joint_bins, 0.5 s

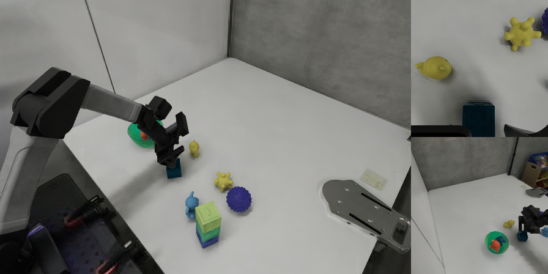R joints 12 135 89 -21 23 43, 480 66 86, 43 -30 -85, -57 -82 0, 74. Camera 172 -414 721, 52 51 -69, 70 -71 0

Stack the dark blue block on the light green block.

128 129 127 129 128 128 253
